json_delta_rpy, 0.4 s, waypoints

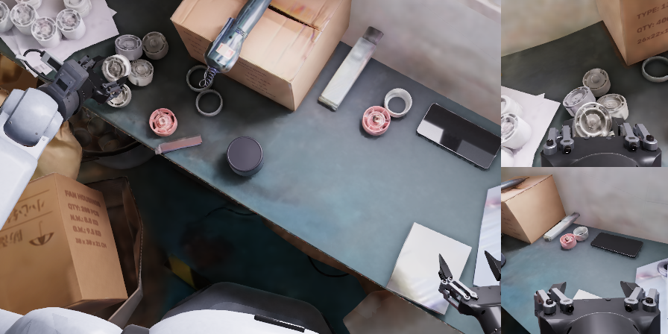R 297 -299 201, 73 30 -61, 31 -95 -10, 83. L 531 424 60, 65 -18 -74, -46 -86 -20, 53. Camera 110 34 1329, 22 5 -97, 24 -97 0

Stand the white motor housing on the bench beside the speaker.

{"right": {"position": {"x": 31.6, "y": 83.5, "z": -9.1}, "rotation": {"roll": 20.7, "pitch": 10.6, "yaw": 6.1}, "grip": 0.89}, "left": {"position": {"x": -19.9, "y": -10.1, "z": 51.4}, "rotation": {"roll": -3.8, "pitch": -2.3, "yaw": -2.2}, "grip": 0.13}}
